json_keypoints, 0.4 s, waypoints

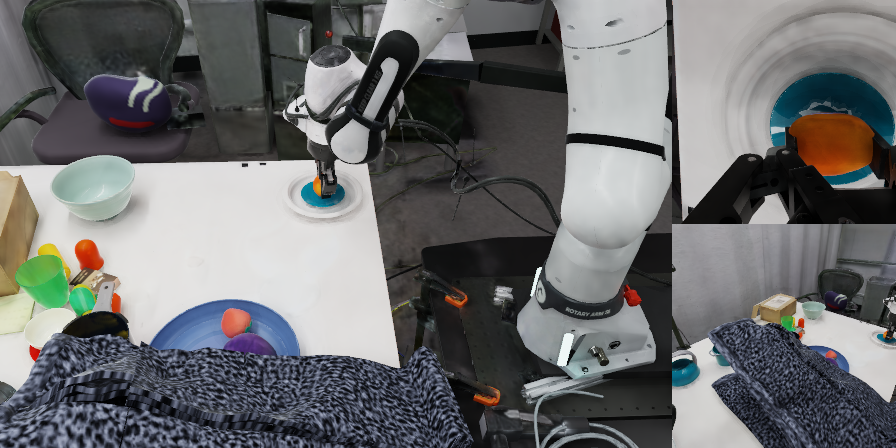R 396 -388 35, 4 -21 -98, -15 97 -22, 51. Camera 402 586 779, -2 -75 -66, -100 3 0
{"arm": {"points": [392.0, -362.2, 152.4, 401.6, -422.1, 42.9, 391.0, -353.1, 27.5]}}

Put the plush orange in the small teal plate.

{"arm": {"points": [395.9, -364.2, 150.8, 401.9, -406.2, 37.4, 397.3, -375.7, 30.3]}}
